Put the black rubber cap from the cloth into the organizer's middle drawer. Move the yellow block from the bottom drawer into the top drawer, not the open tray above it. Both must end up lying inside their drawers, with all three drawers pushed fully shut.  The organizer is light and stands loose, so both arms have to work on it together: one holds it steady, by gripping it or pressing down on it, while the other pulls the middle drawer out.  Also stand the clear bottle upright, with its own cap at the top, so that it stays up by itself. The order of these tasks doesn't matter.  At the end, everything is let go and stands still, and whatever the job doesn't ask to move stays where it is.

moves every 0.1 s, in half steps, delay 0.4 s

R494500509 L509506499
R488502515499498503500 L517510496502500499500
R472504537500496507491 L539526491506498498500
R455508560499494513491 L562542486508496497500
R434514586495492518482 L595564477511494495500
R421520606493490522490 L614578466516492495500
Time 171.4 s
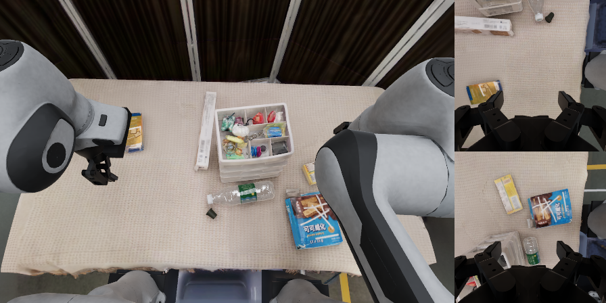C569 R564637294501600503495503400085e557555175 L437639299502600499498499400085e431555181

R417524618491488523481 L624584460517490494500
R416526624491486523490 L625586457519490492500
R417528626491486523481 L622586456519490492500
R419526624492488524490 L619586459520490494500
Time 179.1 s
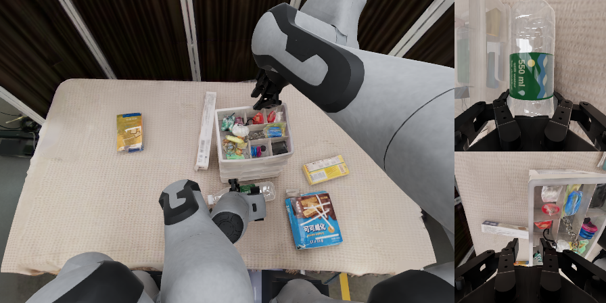C569 R522647347466594496512500401034e555551236 L511708293511591540514538409057e481562221

L470444462490504514490
L444454458485504524490
L427462457484506534490
L412464460484506541490
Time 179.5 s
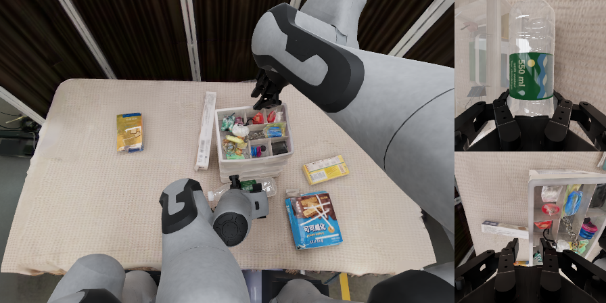C569 R522647347466594496512500401034e555551236 L512700296509589545515543411057e478560214

L402466463486506548490
L394464473489506553490
L389460484493508555490
L387460492495508558490
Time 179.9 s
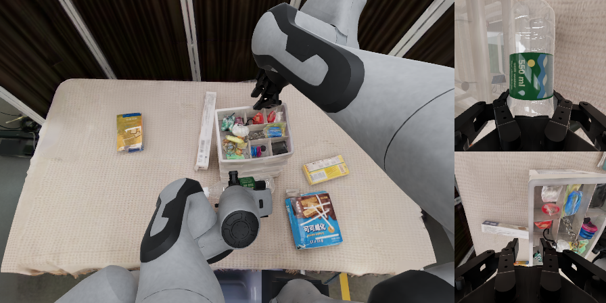C569 R522647347466594496512500401034e555551235 L506691295496590542507543410057e468556202

L386460498496510560490
L384466501494510561490
L383472504493510559490
L383476504492508560490
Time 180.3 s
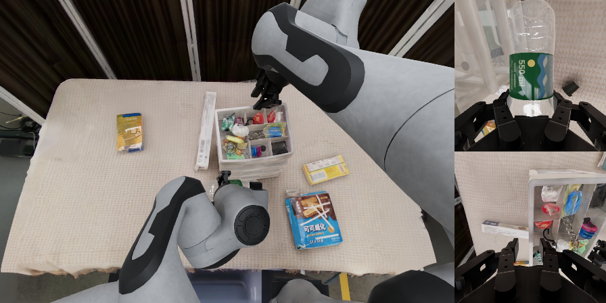C569 R522647347466594496512500401034e555551235 L493684293475589539495539408057e463556192

L383478504490508561490
L383482504488506563490
L386484505487506561490
L387490506487506561490
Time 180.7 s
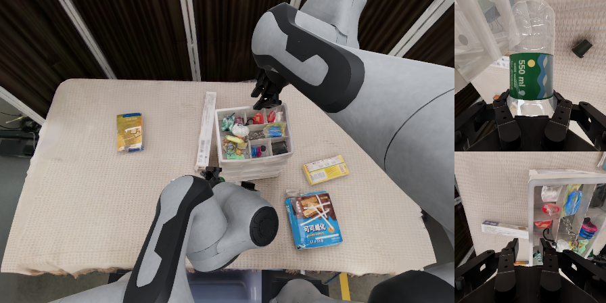C569 R522647346466594496512500401034e555551235 L479677295453578542481538409057e465561183

L390498507487506561490
L393508508488506563490
L393516508488506563490
L417514501490504547490
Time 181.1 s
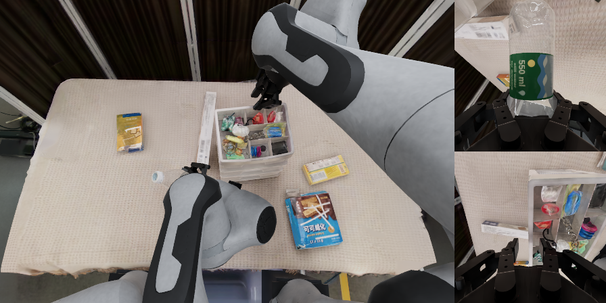C569 R522647346466594496512500401034e555551235 L465674297435563543469530410057e471566181

L425514501490502543490
L432510501490502540490e552538518
L436512501491502537490
L448512498492500529490
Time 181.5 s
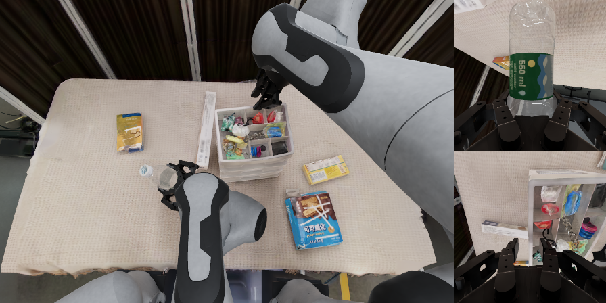C569 R522647346466594496512500401034e555551235 L453675300422544544460519410057e481572182

L455510496493500526490
L460508497494500523490
L463508498494500520490
L466508498494500520490
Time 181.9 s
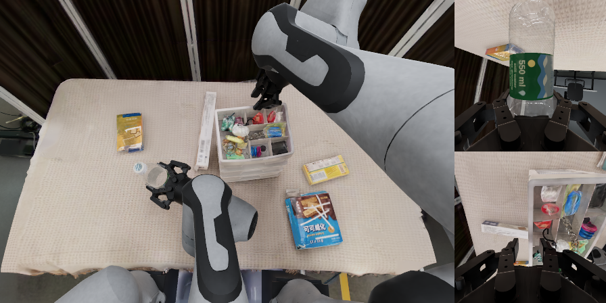C569 R522647346466594496512500401034e555551235 L445676301417532545456511411057e488578184

L467508497495500518490
L473508499495498515490
L475508497494498513490
L473508499494498513490e518514517
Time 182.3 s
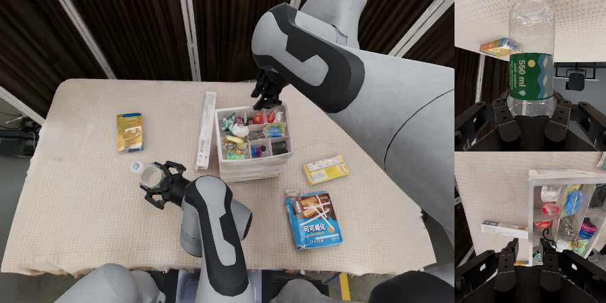C569 R522647346466594496512500401034e555551235 L442677302414524546454507411057e493582185

L476508496493498512490
L480508494494498509490
L483506492494498506490
L487506492494498506490
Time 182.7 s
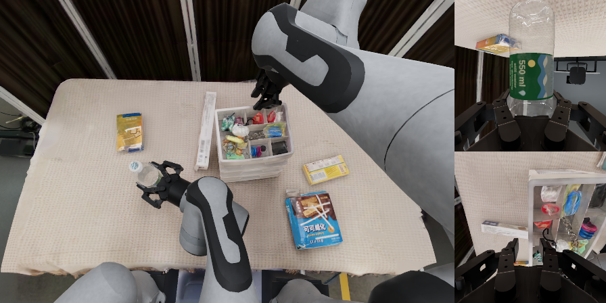C569 R522647346466594496512500401034e555551235 L439677302413520546454504411057e495585185

L487506492496498505490
L487506492496498505490
L487504492495498503490
L488500493
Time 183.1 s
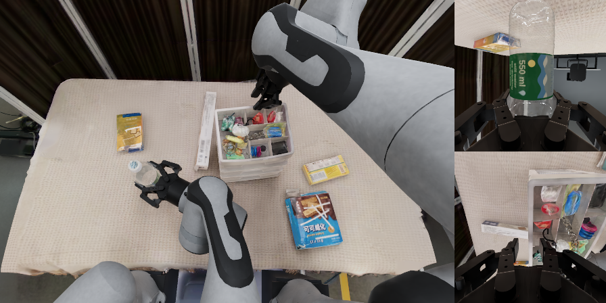C569 R522647346466594496512500401034e555551235 L438677303413518546454503411057e497586186

L492498495
L494500494
L497500495
L497502495
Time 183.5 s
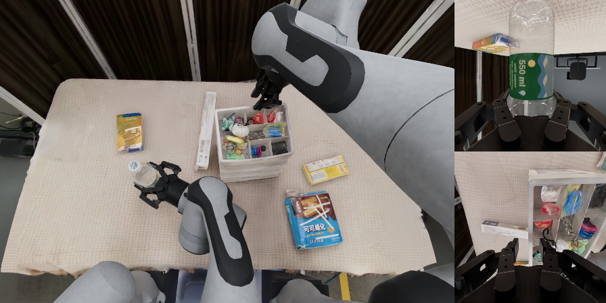C569 R522647346466594496512500401034e555551235 L437678302413517546454501411057e497586187

L499502496
L499502496
hold
hold
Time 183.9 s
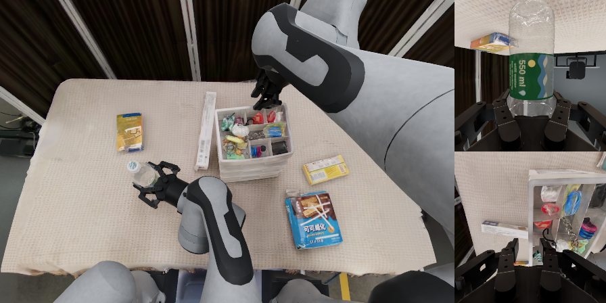C569 R522647346466594496512500401034e555551235 L437678302412517545454501411057e497586187

hold
L502502496
L502502496
L502502496
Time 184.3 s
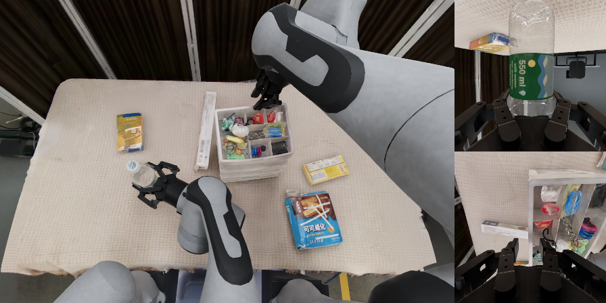C569 R522647346466594496512500401034e555551235 L437678302412517545454500411057e497586187

hold
hold
hold
hold
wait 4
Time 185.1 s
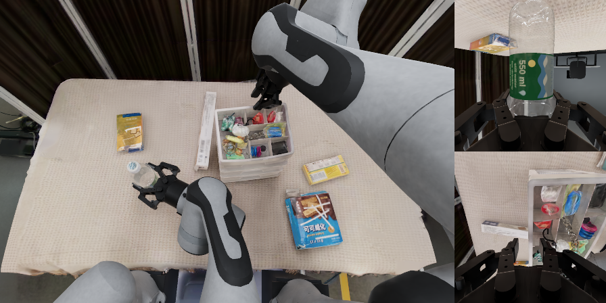C569 R522647346466594496512500401034e555551235 L437678302412517545454500411057e497586187

hold
hold
L501504502
L501510502
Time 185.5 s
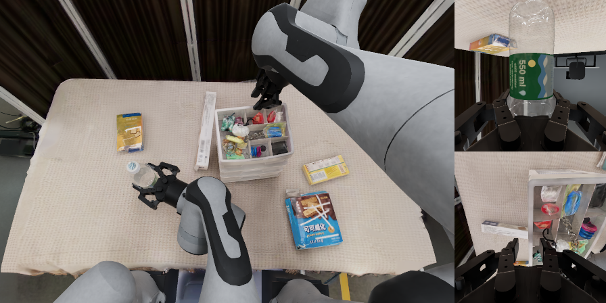C569 R522647346466594496512500401034e555551235 L437678301412518545454500411057e497585187

L501516502
L501522502
L499526503
L499526503
L499526506
L500526507
L503522508
L504518509
L505514511
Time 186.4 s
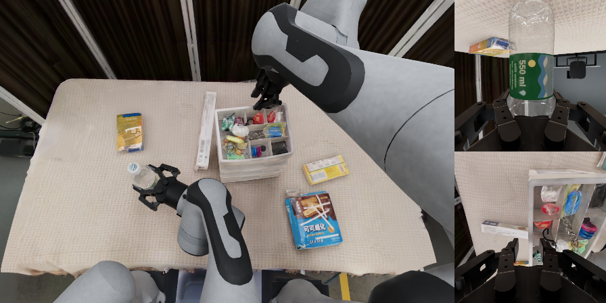C569 R522647346466594496512500401034e555551235 L437680301413518545454498411057e497586188

L505514511
L505512511
L505512511
L505510511
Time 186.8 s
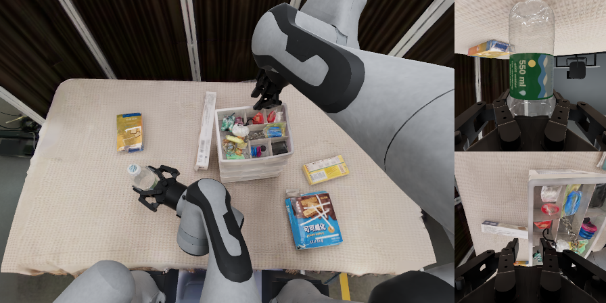C569 R522647346466594496512500401034e555551235 L436681300413518545454498411057e498586189

L504510509
L505510508
L505510508
L505510508504502499528
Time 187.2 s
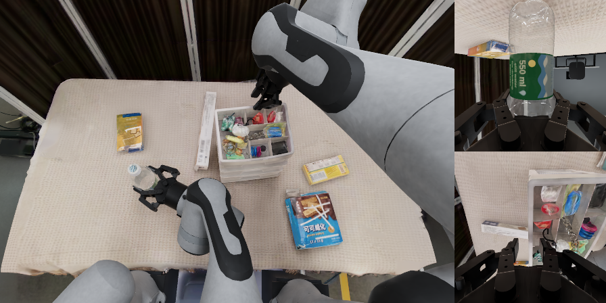C569 R522647346466594496512500401034e555551235 L436682301412518544455498411057e498586189

L505510508504502499528
L505508508504502499528
L505506508506500501521
L501498509504500502509
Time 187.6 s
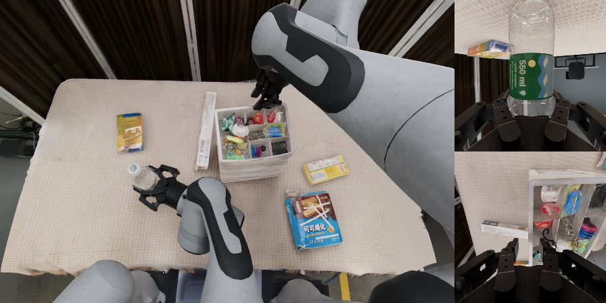C569 R522647346466594496512500401034e555551235 L436682301412518544455498411057e498586189

L498494508
L501490504
L508492497
L523492488
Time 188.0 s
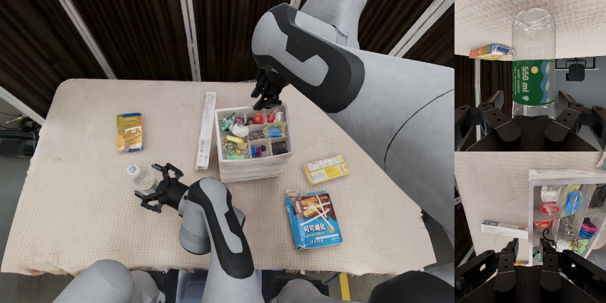C569 R522647346466594496512500401034e555551235 L437684301412519544455500411085e499587190

L536490479
L547484469
L553484463
L549486461
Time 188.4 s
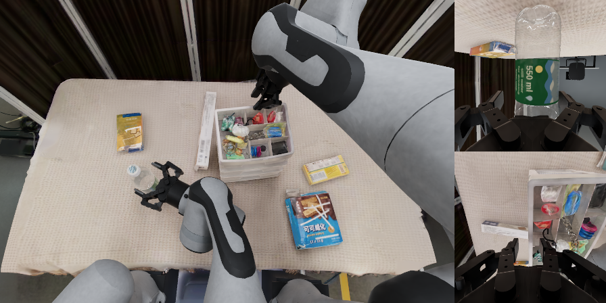C569 R522647346466594496512500401034e555551235 L438683302412518545455501411085e499589189

L535490463493498500500
L526492464490496499500
L520494465490496499500
L519496466489496498500
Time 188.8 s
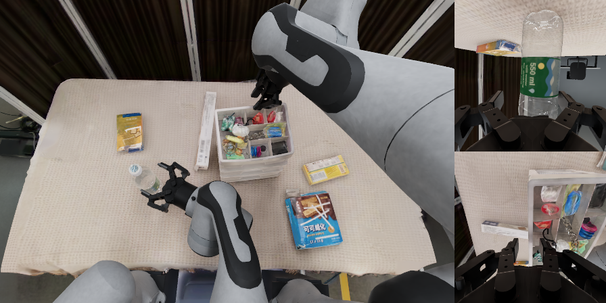C569 R522647346466594496512500401034e555551235 L444681301413515547453503412085e498589186

L520496465489496498500
L519496466489496498500
L519496466490494499500
L519494466490494499500
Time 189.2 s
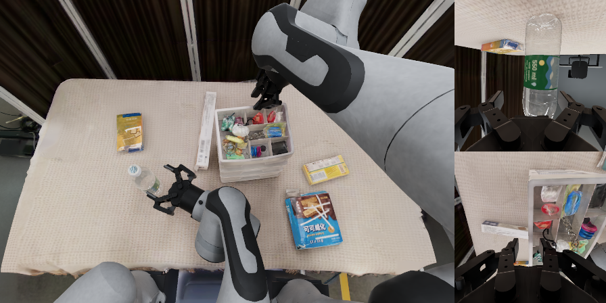C569 R522647346466594496512500401034e555551235 L448680299413514548452504412085e496588183

L514496470490496499500e475456514
L509496473489496498500
L504498473489496498500
L501496476490496499500
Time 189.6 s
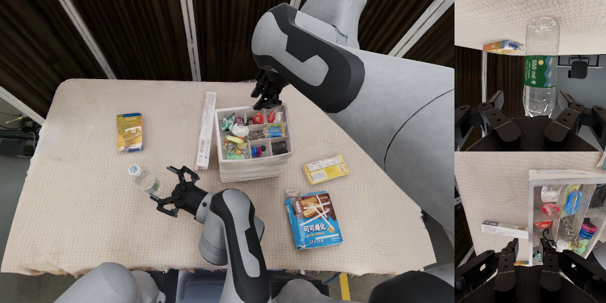C569 R522647346466594496512500401034e555551235 L450680298413514547453504412085e496587183

L500496478490496499500
L500496478490496499500
L502498482492498498500
L505498485493500497500
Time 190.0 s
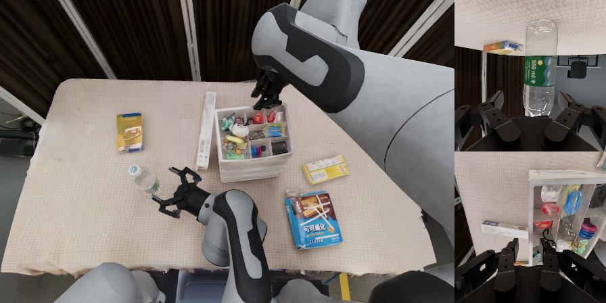C569 R522647346466594496512500401034e555551235 L451680297413515547453503412085e495586183

L505498492495500496500
hold
L496498501
L494498502
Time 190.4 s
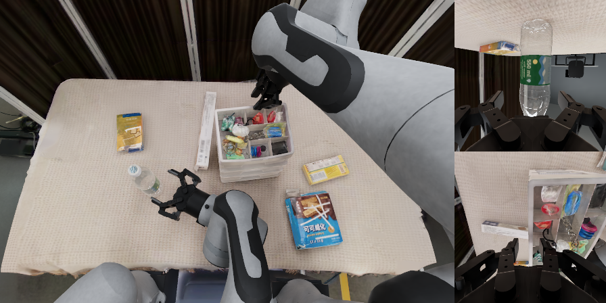C569 R522647346466594496512500401034e555551235 L451680294412516545455501411085e494584184

L494500502
L497500502
hold
hold
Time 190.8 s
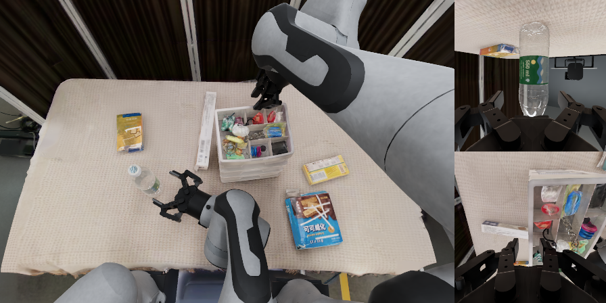C569 R522647346466594496512500401034e555551235 L452680294412518544455500411085e492581185

L501500504
L501500504
L501500504
L501500504
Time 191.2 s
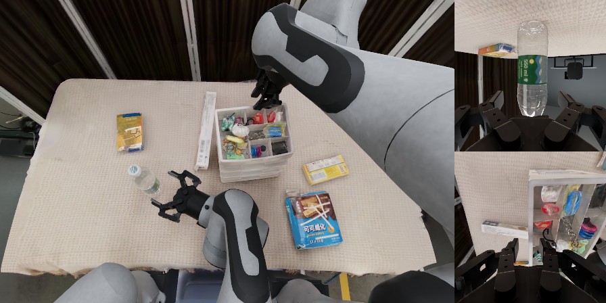C569 R522647346466594496512500401034e555551235 L452680294412518544455500411085e492581185

L501500504
L501500504
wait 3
L501498502504498499500
L506496501505496497500
L517494496510490486495
L529490493516482477495
L545486488522474464490
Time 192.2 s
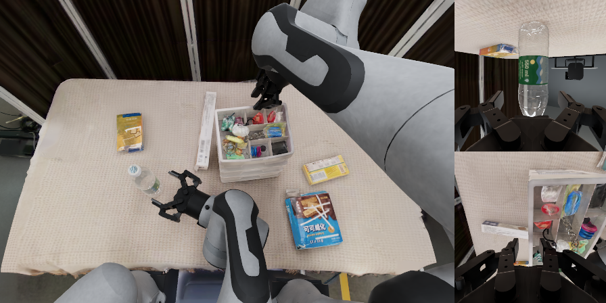C569 R522647346466594496512500401034e555551235 L452680294412518545455500411085e492581185

L556484483527466456494
L561480477529462453489
L562482471527458449494
L562486467526458448489
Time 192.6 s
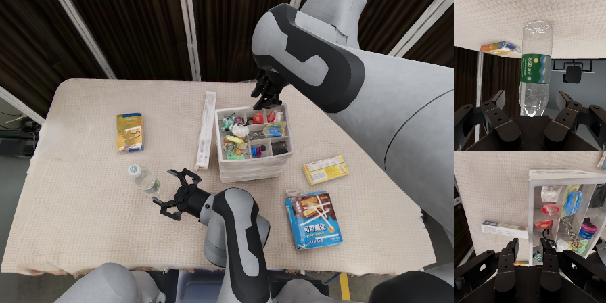C569 R522647346466594496512500401034e555551235 L453678295412521543459511410080e491580184

L561488462524456446494
L560492461523456444489
L563494461521456444494
L564496463521456444489
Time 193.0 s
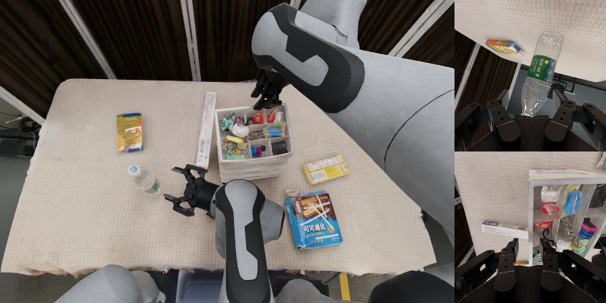C569 R522647346466594496512500401034e555551235 L462674295413534535478535409069e488578183

L565498465521456444494e462462508
R499512498 L567500468519456445492e466468506
R498522497 L570500471520456446500
R498538497 L573502476521458448500
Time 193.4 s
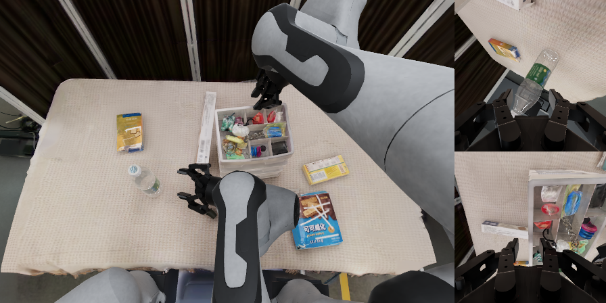C569 R522647346466594496512500401034e555551235 L470671293419551528505553416057e484574181

R498550497 L575504483523458447500
R497546499 L578506488523460447500
R496540505 L578508492523460447500
R495526508 L578508495523460447495
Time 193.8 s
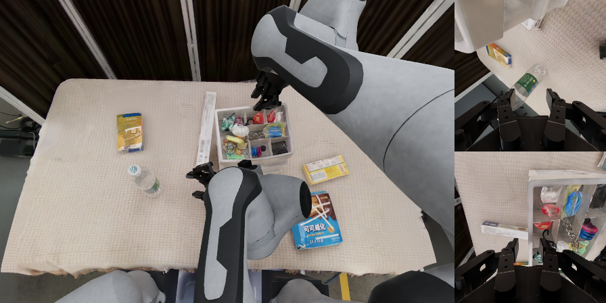C569 R522649346466594496512500401034e555551235 L480670292430568523535560428050e480572179

R495516510 L577508498526460448495
R495510510 L578506499526460448493
R494508509 L575506499527460449500
R494508509499498503466 L571506499528462451500
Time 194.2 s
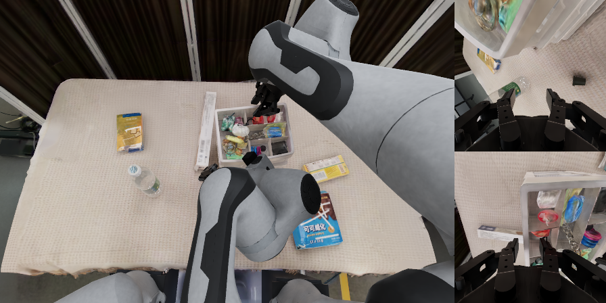C569 R523654345467594496511500401034e555551236 L491670292446581524562558447049e477571178

R494508509499498503466 L568506501528462451500
R494506509499500503467 L563506502529460453500
R494502509499500503481 L562506503529460453500
R494502502498500504495 L560508504527460454495
